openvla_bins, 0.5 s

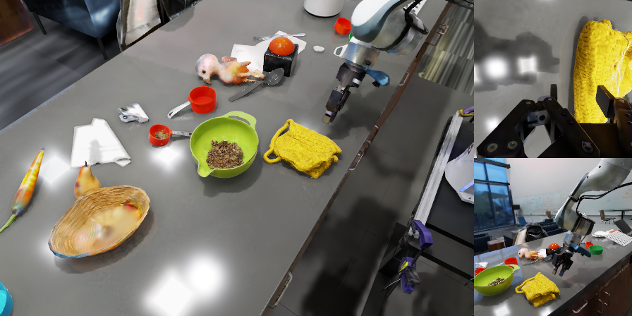R 274 -116 949, -34 86 37, -48 17 -86, 52. Camera 743, 0 -61 -80

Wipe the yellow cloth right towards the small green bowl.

124 134 135 128 128 128 152
